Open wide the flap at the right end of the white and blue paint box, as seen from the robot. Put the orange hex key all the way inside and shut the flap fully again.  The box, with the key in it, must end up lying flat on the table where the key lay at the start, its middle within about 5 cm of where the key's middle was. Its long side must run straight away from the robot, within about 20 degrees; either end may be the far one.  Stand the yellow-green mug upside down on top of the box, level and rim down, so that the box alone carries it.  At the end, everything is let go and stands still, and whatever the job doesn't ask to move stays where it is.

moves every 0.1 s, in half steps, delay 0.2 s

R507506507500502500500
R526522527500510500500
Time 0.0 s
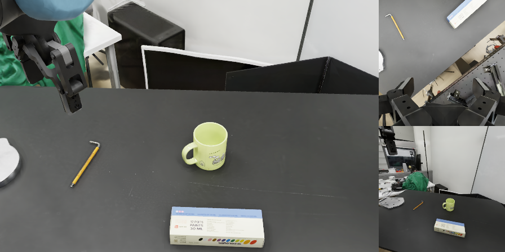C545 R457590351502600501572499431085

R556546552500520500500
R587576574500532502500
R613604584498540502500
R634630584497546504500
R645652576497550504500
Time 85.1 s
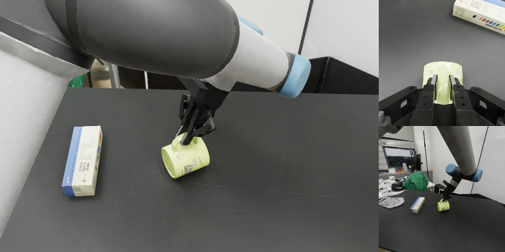C545 R498678416454585475453500588016

R502502502497500508490
hold
hold
hold
hold
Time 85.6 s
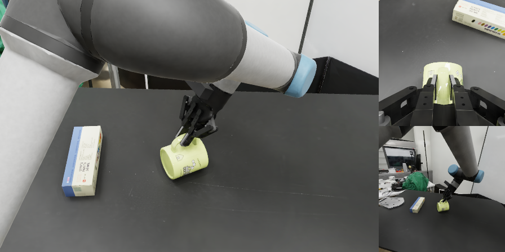C545 R498679416449582473453500588016

R502500500500500500514
R500500500500500500514
R500500500500500500514
R500500500500500500505
hold
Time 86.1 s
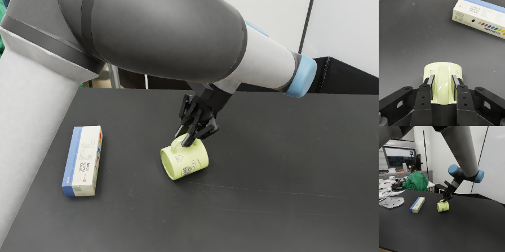C545 R498679416449582473453500588027

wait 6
R500502500506500487500
R502504500515500472500
R502502500521500461500
R504498503521500461500
R502496502521500461500
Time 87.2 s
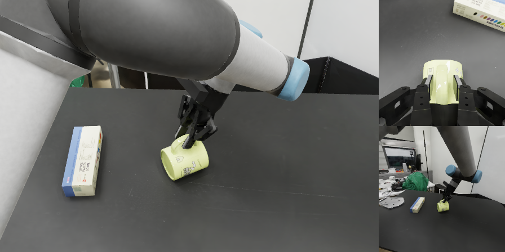C545 R498680416458588477453500588030

R501496504521500461500
R502496502521500461500
R503496505521500461500
R504496503521500461500
R502494502521500461500
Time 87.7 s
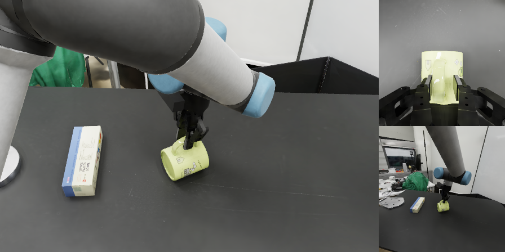C545 R499681416486599492453500588030

R502494502521500461500
R502494502521500461500
R502494502521500461500
R502496502521500463500
R500498502521498463500
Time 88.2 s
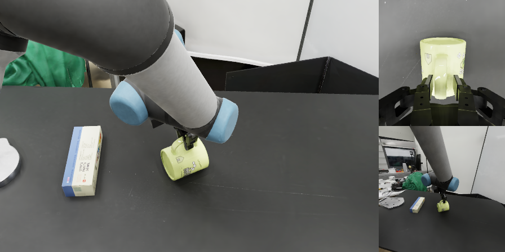C545 R500681417516598508453501588030

R500500500521498463500
R500500500521500461500
R500502498521500461500
R498502498512500476500
R498502498504500490500
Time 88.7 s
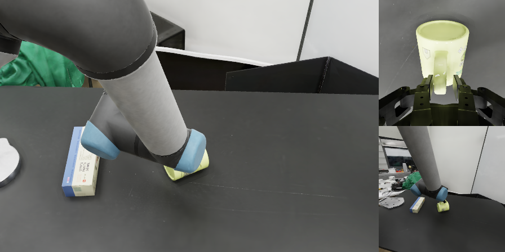C545 R501681418547585525453500588030

hold
hold
hold
hold
hold
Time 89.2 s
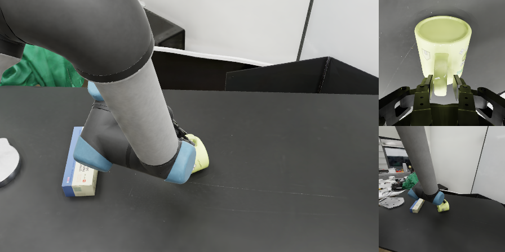C545 R500681417550582526453500588030

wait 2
R500498500500500500470
R500498500500500500470
R500498500500500500473
R500498500500500500484
R500498500500500500484
R500498500500500500484
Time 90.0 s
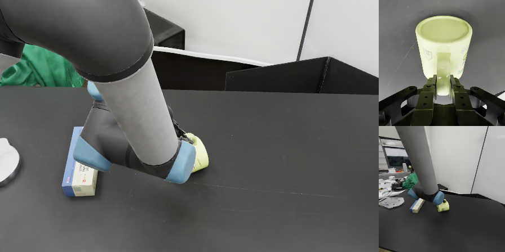C545 R500681417550582526453500588016

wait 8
R498486500500504510490
R498470500501508520490
R498458500501514533490
R500458500498516536490
R500458500497518540490
R500456502499518540490
R500456502500518538490
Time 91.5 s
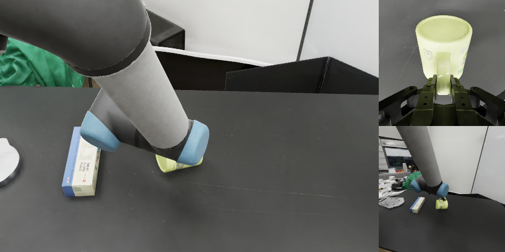C545 R499675417535591522461493592016

R501456504500516538490
R501456504500516538490
R501456504499518540490
R502456502500518538490
R502454502500518538490
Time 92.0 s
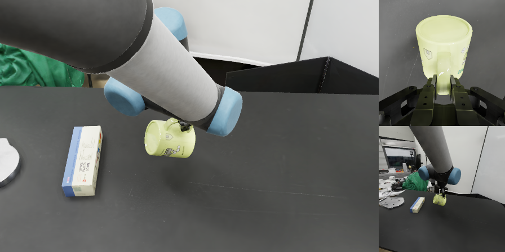C545 R499665417508598517477485596016

R501454504500516538490
R501454504499518540490
R503456505499518540490
R502454502499518540490
R503470505500510524490
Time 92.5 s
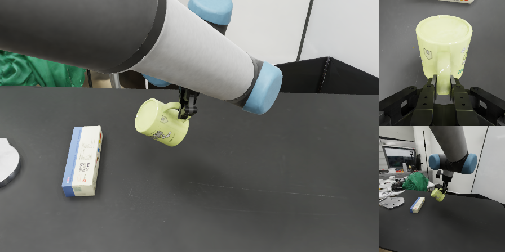C545 R498656417480597517496482598016

R503484505500504510490
R503498505
R504498503
hold
hold
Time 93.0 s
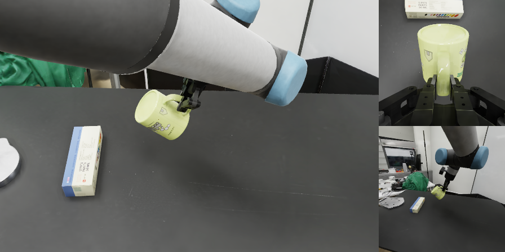C545 R498651417467593518504483598016

R487512504501502504490
R450548510501508518490
R398592513502516537490
R350626511501522555490
R322632498499526565490
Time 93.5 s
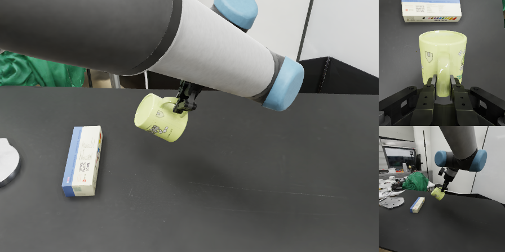C545 R493655418462591520508482598016

R314620484494526568490
R328596473491524563490
R361570470491520553490
R409542476494514535490
R456520486497506518490
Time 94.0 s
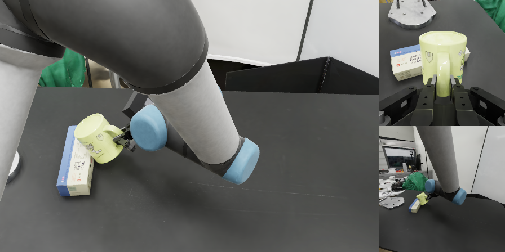C545 R456680417430565528533494594016

R485508493
R495506495
R497506495
R497506495
R498504498
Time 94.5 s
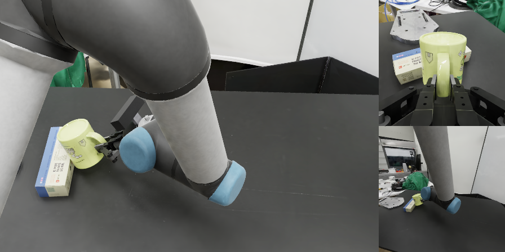C545 R448683415424557531537499593016

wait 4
R500502500
R500504500
R500504500
R500504500
R500504500
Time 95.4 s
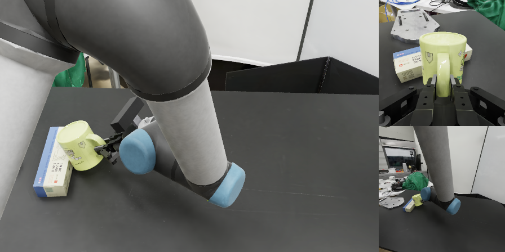C545 R448684414424557530537500593016

hold
R500504502
R500504502
hold
R502502500
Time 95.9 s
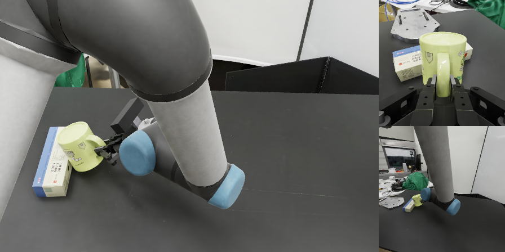C545 R448685414424557530537500593016

R502502500
hold
R502504502
R502504502
R502504502
R502502502
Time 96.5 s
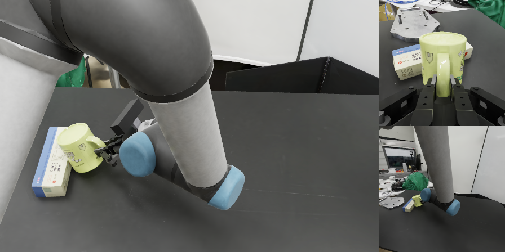C545 R448686414423557530537500593016

R502504502
hold
R500504500
R500504500
hold
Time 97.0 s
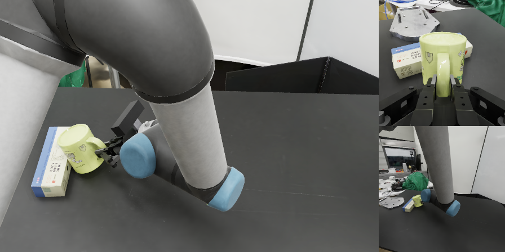C545 R448687414424557530537500593016

R500502500
R502502500
R502502500
R502504500
R500506500
R500504500
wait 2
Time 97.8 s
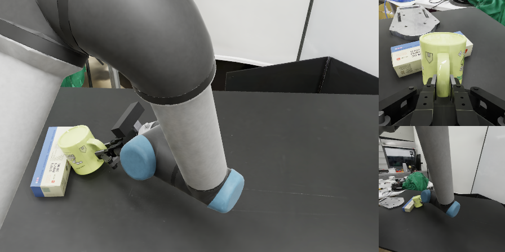C545 R448688414424557530537500593016

hold
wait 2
R500500500500500500529
R500500500500500500529
R500500500500500500529
R500500500500500500518
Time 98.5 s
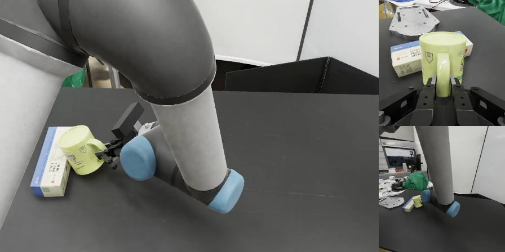C545 R448688414424557530537500593021

R500500500500500500506
hold
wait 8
R515488494
R531478487
R554448479
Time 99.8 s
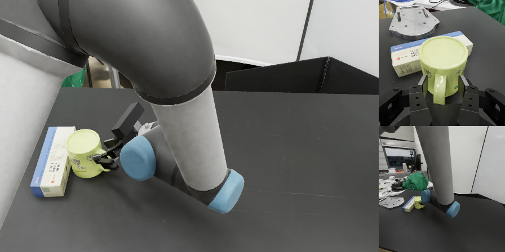C545 R448688414423557530537500593045

R566430473
R572412472
R568410473
R543440483
R519472493
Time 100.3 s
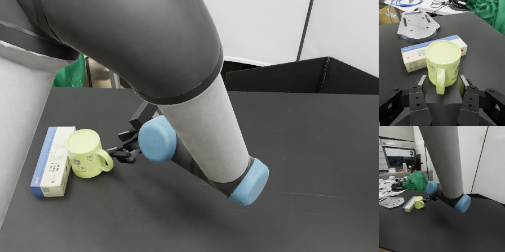C545 R461673409423557530537500593045

hold
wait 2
R493506503494502485500
R485514504489502472500
R479518506482502460500
R477518506482502462500
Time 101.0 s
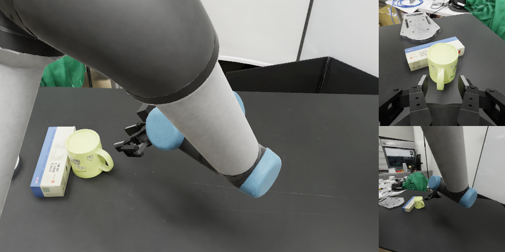C545 R463670408426561530537500593045

R476518508482504462500
R477518506484504463500
R485512504490502474500
R486508502490502478500
R487508502490502478500
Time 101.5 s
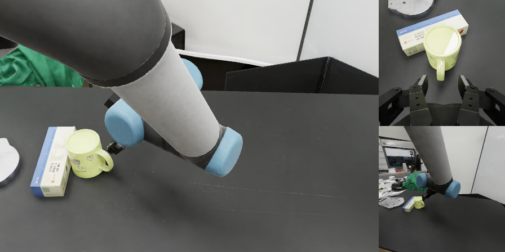C545 R459675410448583521540501592045

R483510503488502476500
R487510506492500476500
R489508506492500478500
R489508506492502478500
R491508505493502483500
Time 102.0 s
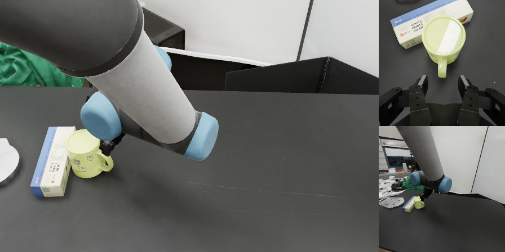C545 R456677410464592515541501591045

R489508504494502485500
R491508505494500485500
R491508503492500486500
R493508503494500487500
R493508503494502489500
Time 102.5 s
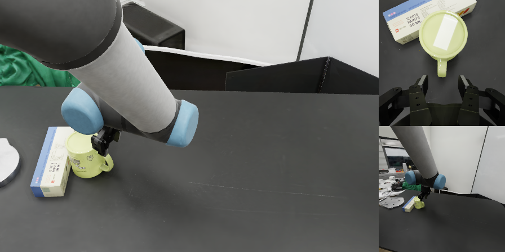C545 R454679411477597510542501591045

R493508503496502489500
R496506501495500493500
R496506501497500493500
R496506501497500493500
R494506501497502491500
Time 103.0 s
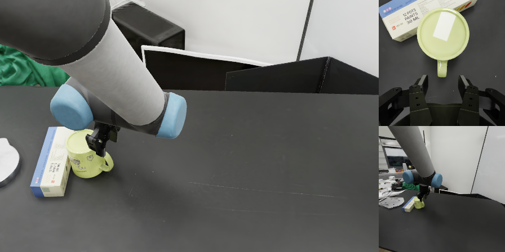C545 R453680411485599506542501591045

R496506501497500493500
R496506501497500493500
R496506501495500493500
R494506501495500493500
R496506501495500493500
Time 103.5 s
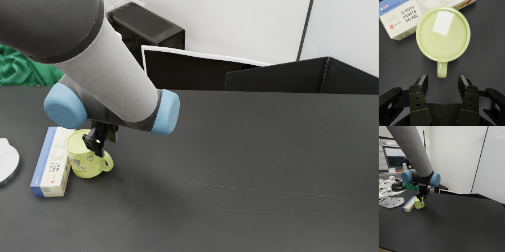C545 R452680412490599505543500590045

R496506501497500493500
R496506501497502493500
R494506501497502493500
R496506501
R498504500
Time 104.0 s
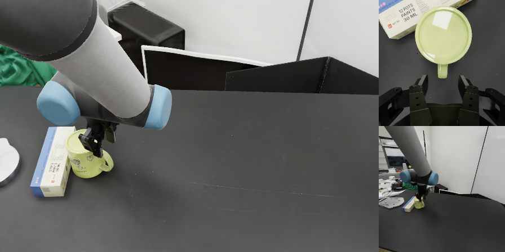C545 R451681412495600502543500590045

hold
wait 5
R502530502
R504586501
R505610497
R503574494
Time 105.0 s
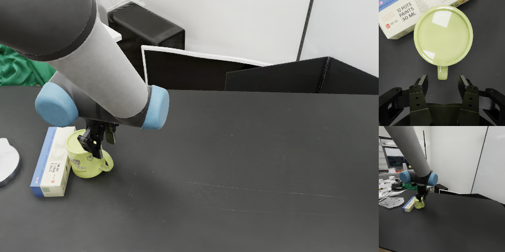C545 R451685412497600501544500590045

R501524496
hold
hold
hold
R500500498500500500460
R500500500500500500460
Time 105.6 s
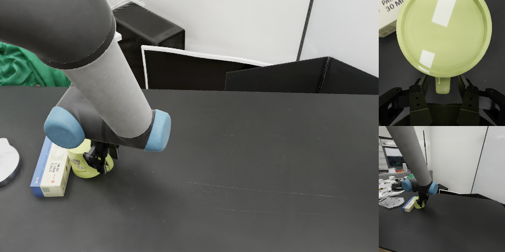C545 R451696412497600501544500590045

R500500500500500500460
R500500500500500500473
R500500500500500500484
R500500500500500500484
R500500500500500500484
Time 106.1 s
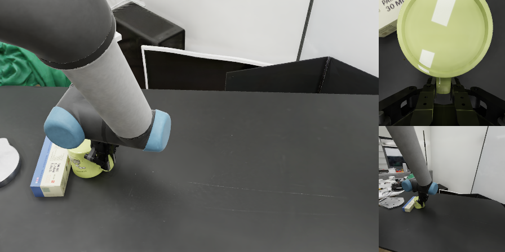C545 R451696412497600501544500590016

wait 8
R508488499
R516476499
R523474494500512500490
R524480488500526500490
R520488487500528500490
R520486487500528498490
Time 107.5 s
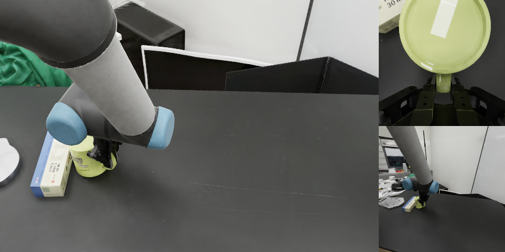C545 R454694411497600501547501588016

R522486490502530498490
R520486489502528498490
R518490491502530500490
R515492493502530500490
R520494491502538500490
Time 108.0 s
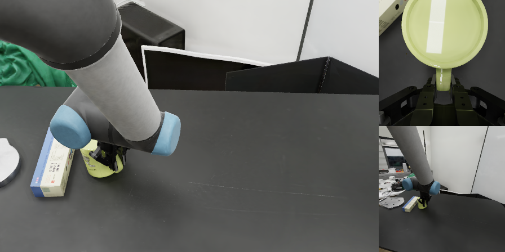C545 R458692407497600502567501575016

R520494491502538500490
R513494494500526500490
R511494496500524500490
R511494496502524498490
R513494496502524498490
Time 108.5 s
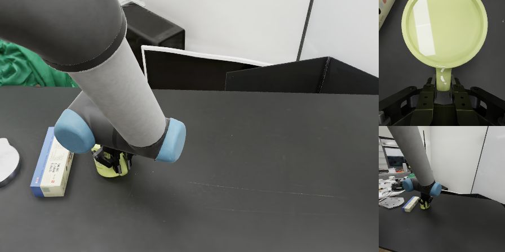C545 R461692405497600502582501557016

R513494496502522498490
R511494496500522500490
R511494494502524500490
R509492497502516500490
R510494500502516500490
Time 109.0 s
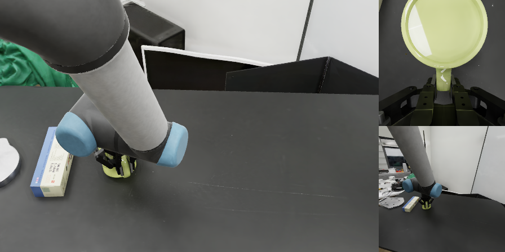C545 R464692403498600502592501540016

R510494502500516500490
R512496502500520500490
R510496502500516498490
R510496502502516498490
R508498501502512498490
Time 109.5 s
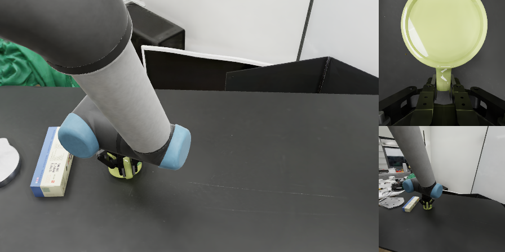C545 R465692402498600502596501529016

R506498501502512500490
R506498503500512500490
R506498501500512500490
R506498501500510500490
R506500499502510500490
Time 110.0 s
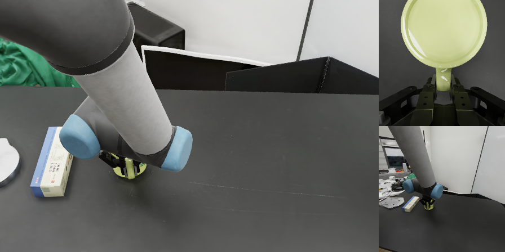C545 R467692402499600503598500519016

R508500501502512500490
R508500501500512500490
R506500501500512500490
R506500499500512500490
R506500499500512500490
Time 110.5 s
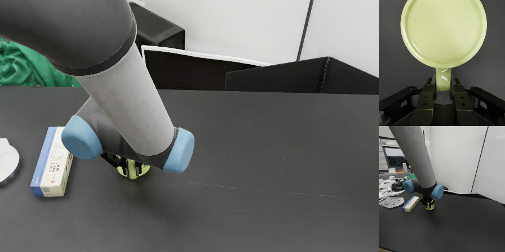C545 R468692402499600503599500511016

R506500501500508500490
hold
hold
hold
hold
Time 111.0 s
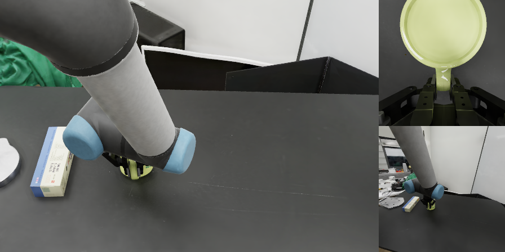C545 R469692402500600503600500505016

R500502500
R500504500
R500506500
R500506500
R500506500
R500506500
R500506500
R500506500
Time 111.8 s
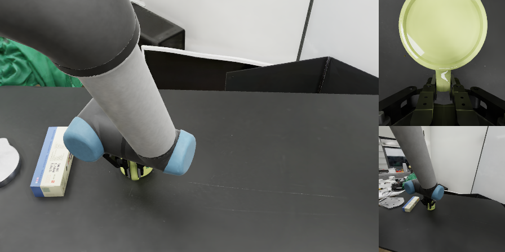C545 R469693402500600503600500505016

R500506500
R500508500
R500508502
R500508502
R500506502
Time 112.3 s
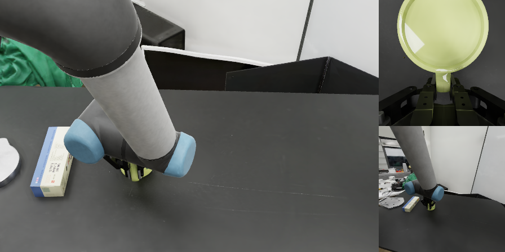C545 R469694402500600503600500505016

R500506500
R498506500
hold
hold
hold
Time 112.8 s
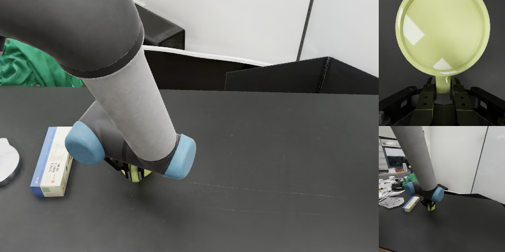C545 R469696402500600503600500505016

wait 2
R500500500500500500540
R500500500500500500540
R500500500500500500540
R500500500500500500540
R500500500500500500540
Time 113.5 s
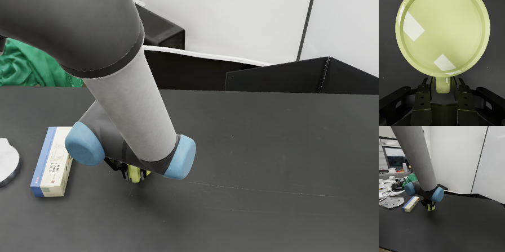C545 R469696402500600503600500505034

R500500500500500500533
R500500500500500500521
R500500500500500500509
hold
hold
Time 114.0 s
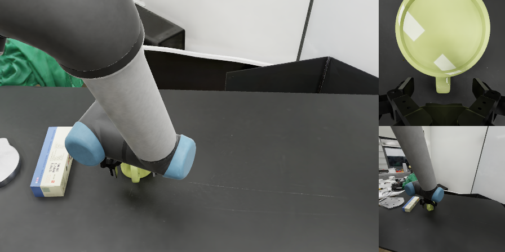C545 R469696402500600503600500505084

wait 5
R500470500
R500440500
R486412502
R469408503
R462436506
R466468510
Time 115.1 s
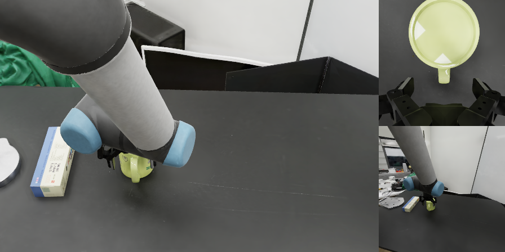C545 R466684402500600503600500505085

R471492513498500500500
R471492515
R471492515498502500500
R476494512
R476494512498502500500
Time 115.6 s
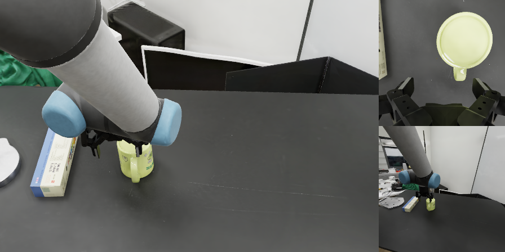C545 R460680404500600502600500505085

R474494512
R471494515498502500500
R471494515
R471494515498502500500
R474494512
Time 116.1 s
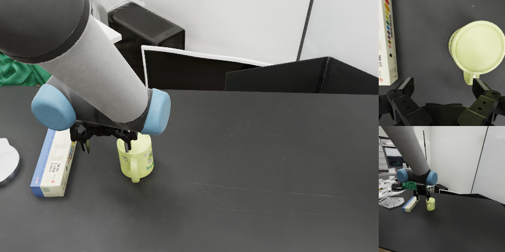C545 R454679407500600501600500503085

R474500512
R474504512
R471506513
R472504511
R469504513
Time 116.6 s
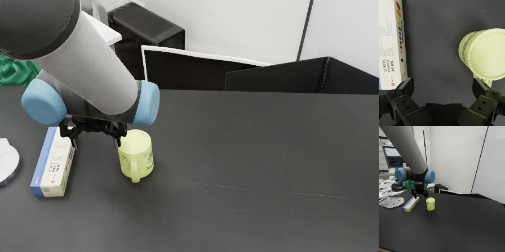C545 R447679409500600500600500503085

R469504513
R478504510
R478502508
R476504510
R469504513
